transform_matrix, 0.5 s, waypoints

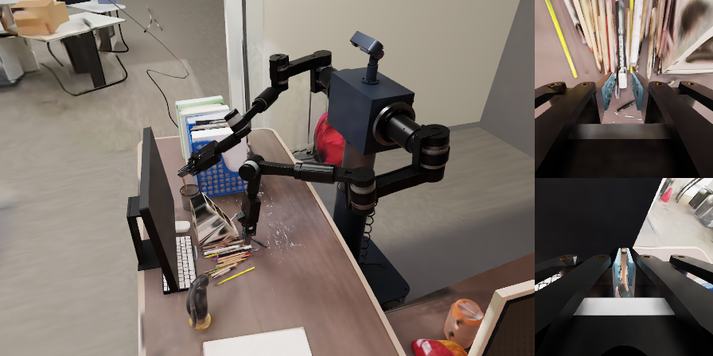R 733 -191 227, 70 -37 -61, -28 -93 25, 7. L 551 116 64, 15 2 -99, 0 -100 -2, 26. Camera 868 1242 1154, -28 -78 -56, -94 34 0
right matrix: 0.659 -0.281 0.698 0.733 0.001 -0.927 -0.374 -0.191 0.752 0.247 -0.611 0.227; gripper: 0.007
left matrix: 0.989 -0.003 0.150 0.551 -0.005 -1.000 0.017 0.116 0.150 -0.017 -0.989 0.064; gripper: 0.026

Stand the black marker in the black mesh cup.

right matrix: 0.657 -0.298 0.692 0.726 -0.011 -0.922 -0.387 -0.203 0.754 0.246 -0.609 0.182; gripper: 0.003
left matrix: 0.991 0.015 0.131 0.548 0.015 -1.000 0.001 0.119 0.131 0.001 -0.991 0.030; gripper: 0.027
